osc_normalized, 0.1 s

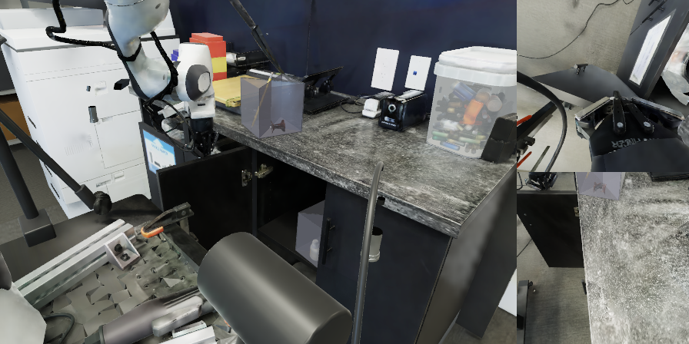R 565 413 -67, 1 2 -100, 94 34 1, 0. Camera 87 -401 401, 57 67 -48, 76 -65 0

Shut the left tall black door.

[0.009, -0.090, -0.002, -0.009, 0.000, 0.084, 1.00]
